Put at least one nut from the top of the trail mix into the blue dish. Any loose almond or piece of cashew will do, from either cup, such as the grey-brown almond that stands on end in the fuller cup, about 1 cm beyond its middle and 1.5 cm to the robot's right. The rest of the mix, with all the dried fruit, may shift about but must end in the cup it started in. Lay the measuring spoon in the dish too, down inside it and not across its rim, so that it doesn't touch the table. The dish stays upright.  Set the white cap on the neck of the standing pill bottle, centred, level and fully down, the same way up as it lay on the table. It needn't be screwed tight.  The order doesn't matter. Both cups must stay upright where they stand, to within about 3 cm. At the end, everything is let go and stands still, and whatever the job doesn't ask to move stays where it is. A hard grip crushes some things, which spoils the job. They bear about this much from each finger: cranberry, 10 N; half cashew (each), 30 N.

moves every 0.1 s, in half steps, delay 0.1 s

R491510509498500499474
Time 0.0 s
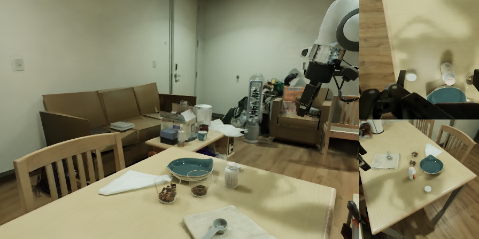C514 R603543451484598514441502420088e687462347

R484520519498500499474
R467538540497500496476
R451552559495500496486
R431572582493500492495
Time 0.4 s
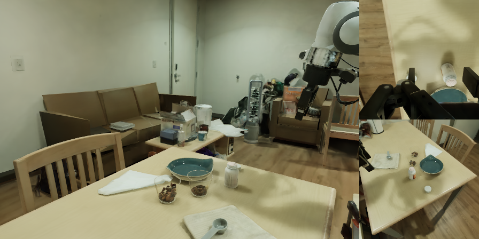C514 R602546453485598514441502420064e683459351

R418586600489500490500
R405598616487502489500
R399606624486502487500
R396612631488500488500
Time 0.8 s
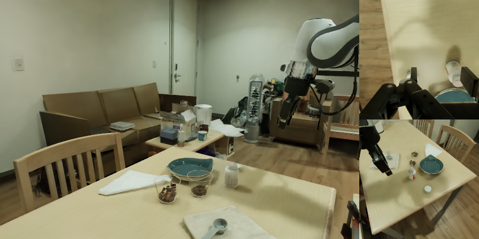C514 R592557463488599510440501420061e668451368

R396614634489500486500
R398616635489498486500
R399618633489498486500
R404620627490498488500
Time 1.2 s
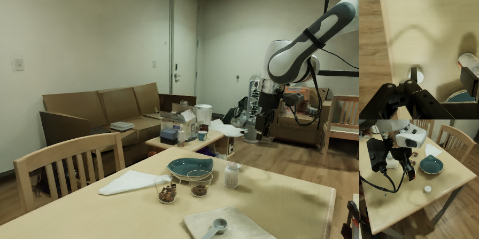C514 R579573478494600504440499420061e643449390

R411624619492498489500
R426618597495498493500
R435608577495498496500
R453586555
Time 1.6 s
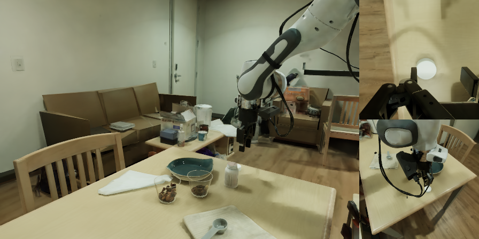C514 R570589491500600500440500420061e622458406

R467564540
R477536529
R483514521
R485498517502498505500
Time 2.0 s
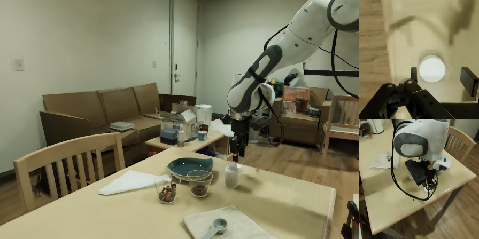C514 R566601496503600498440500420061e612466413

R485494513502498505500
R486494511502498505500
R489496508
R496500505
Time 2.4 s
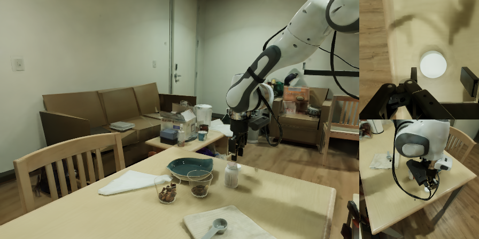C514 R564601497501600499440500420061e612467414

R499500502
hold
hold
hold
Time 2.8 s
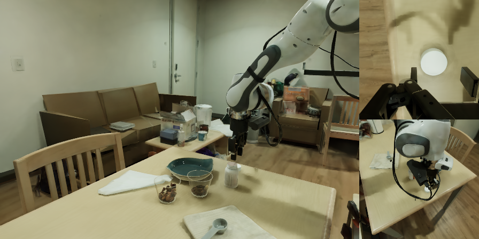C514 R564601498500600499441499420061e612467414

R500518500
R502534501
R504552502
R504562502
R504558502
R501550503
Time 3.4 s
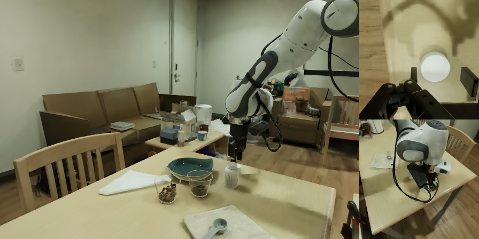C514 R564607498500600499440499420061e610470416

R498530504
R497514505
R497502505
R497498505
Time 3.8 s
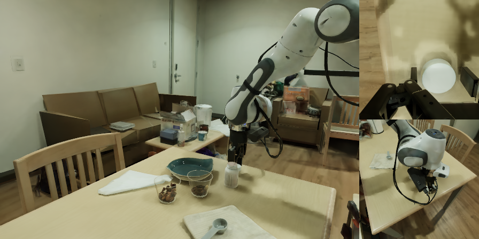C514 R564613498501600499440500420061e608472418

hold
hold
R501502498498500499464
R502502496498500499464
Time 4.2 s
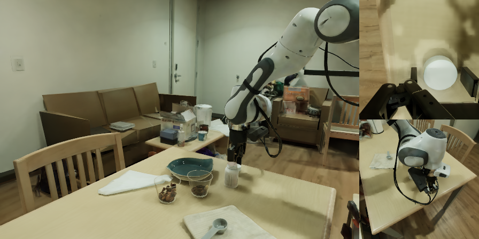C514 R564612498500600500440500420060e608472418

R502502496498500499467
R502500496498500499477
R502500496498500499482
R502500496498500499482
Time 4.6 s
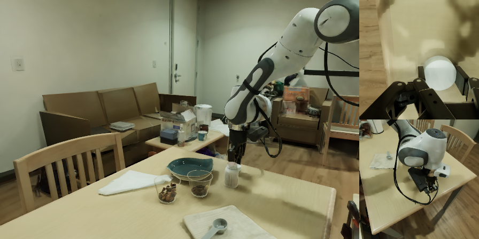C514 R564612498500600499440500420044e608472418

R502500496498500499482
hold
hold
hold
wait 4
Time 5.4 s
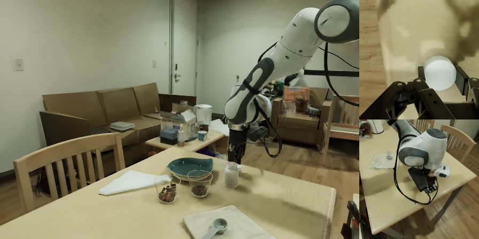C514 R564612498500600499440499420044e608472418

hold
R500482500
R500464500
R500426500
R502392501
R503362495
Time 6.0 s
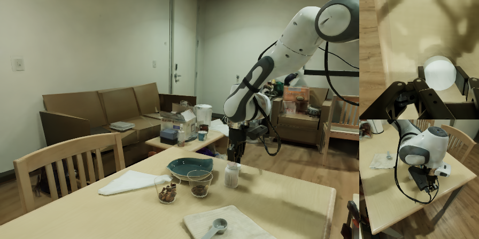C514 R563611498501600498441498420044e609472418

R505348485
R498368454506502501490
R492396425510504503490
R482438382511504505490
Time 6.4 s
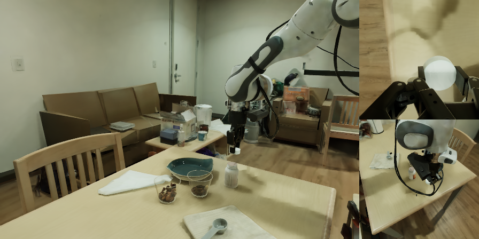C514 R560591497498600497442497419044e615464411

R478468349513504506490
R475484345516504508490
R474488349517502511490
R481490375515502510490
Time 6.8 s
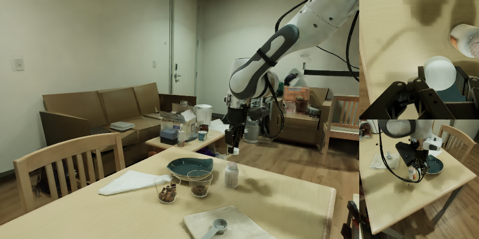C514 R555587481496600499441497419044e620457403

R488490401514504512490
R499496435513504509490
R505506458510504507490
R507504477509504504490
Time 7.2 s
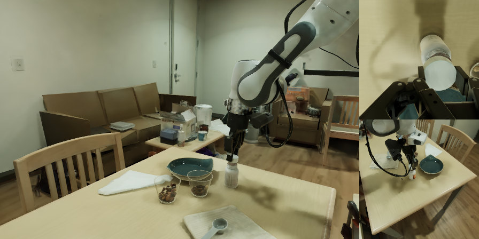C514 R551588464493600503442498419044e624454396

R507498490509504504490
R503492495509504504490
R502490496509502504490
R502490496509502504490
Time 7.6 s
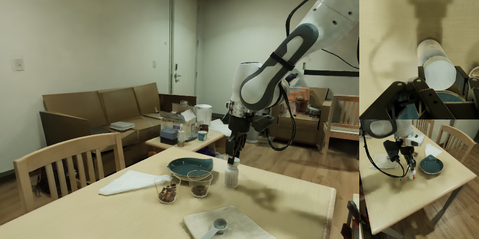C514 R552589462493600503441498419044e625454395

R502490496509502504490
R503490495507502504490
R503490495
R504492497
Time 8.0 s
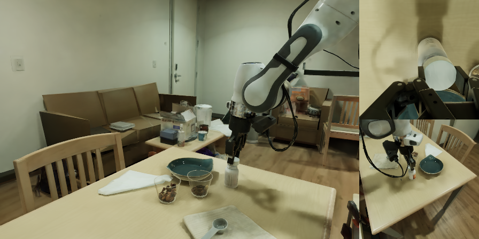C514 R551589462492599507441500419044e626453395

R504494502
R503498504
R502502505
R500504504
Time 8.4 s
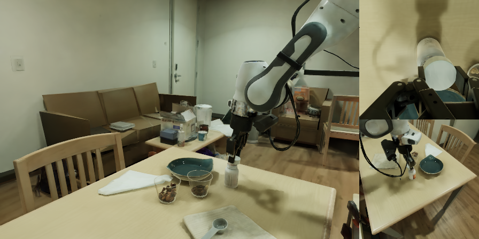C514 R552588461491599507440500420044e627452394

R499504502
R497504501
R497504501
R499504502
R498504504
R498504504
R499508506
R497512510
R495514511
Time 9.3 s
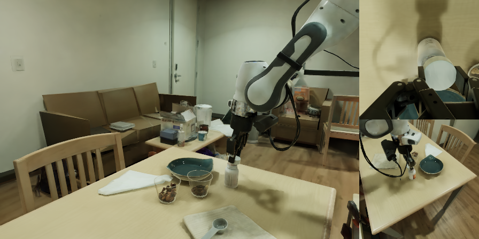C514 R552588461491599507440500420044e627452394

R491514513
R489510513
R489506513
R490502511
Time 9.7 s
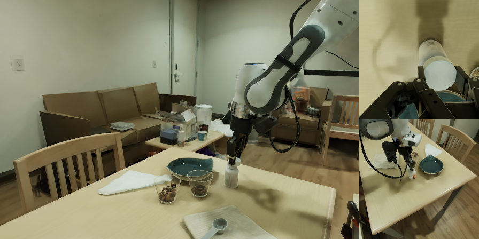C514 R553590462492599507440501420044e626453394

R490500511
R491500509
R495500506
R496504505
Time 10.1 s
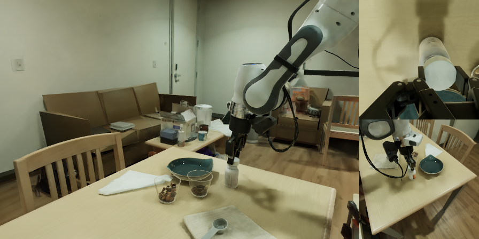C514 R551590463491599508440501420044e625453395

R496508505
R494510504495500497490
R493512501494500495490
R496516498487500489490
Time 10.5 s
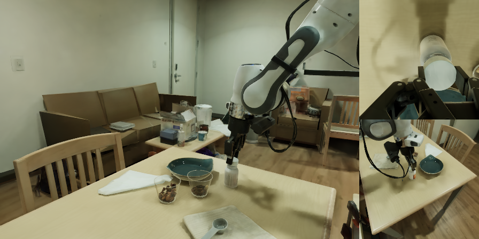C514 R551590464491599508440501420044e624454395

R502520492483500485490
R504520491483500485490
R503518490486500487490
R503514490489500490490
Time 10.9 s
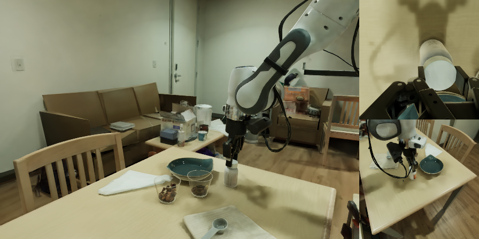C514 R551593464497600503440500420044e620456398

R503510488492500494490
R503504488494500495490
R504504487494500495490
R506504487495500496490
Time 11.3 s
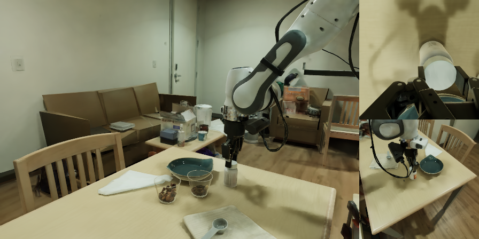C514 R551594465498600501440500420044e619457398

R503504488495500497490
R503504488
R503504488
R504504491
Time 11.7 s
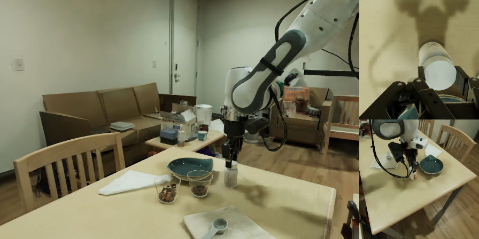C514 R551594464499600500440500420044e619457399

R504504491
R504504493
R504504493
R504504493
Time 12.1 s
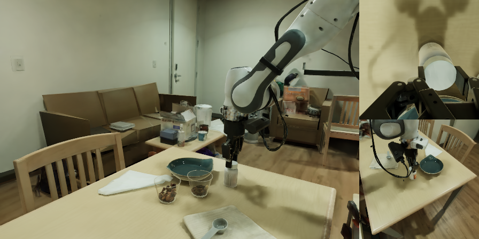C514 R551594464499600500440499420044e619457399

R504504493
R504504493
R504504493
R504504493
R504504493
R504504493
R504504493
R504500493499500497516
R503498495499500497516
R503496495499500497516
R498492504502502501509
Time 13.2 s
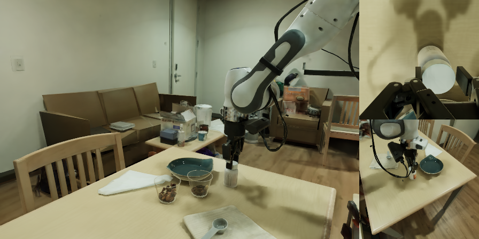C514 R551594463501600498441499420050e619457399

R496472509
R494454513505502504500
R494436513505496504500
R494420513505490504500
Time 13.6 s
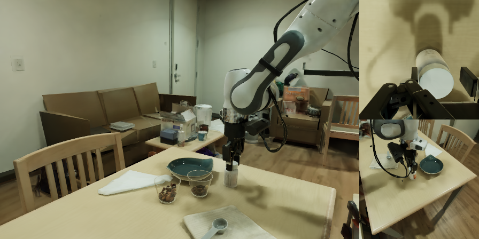C514 R552596461502600497441499419060e618457399

R490418497505482504500
R487426485506478505500
R483440467507466504500
R483454454507454504500
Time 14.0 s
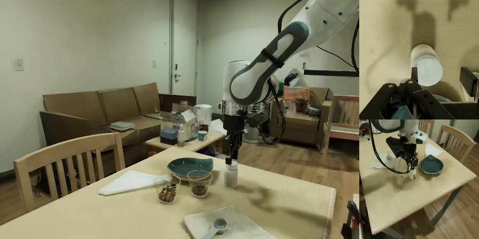C514 R549588460501600496448497415060e621455397

R475464423508440502500
R469470400507430504500
R462472381507422504500
R460470373509418504500
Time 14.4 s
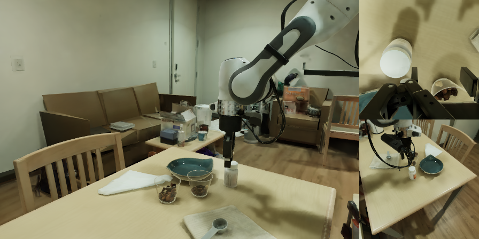C514 R544587447502600495475496403060e623454393

R460470373508418506500
R459470375508416506500
R457470379509416509500
R456472381509416509500
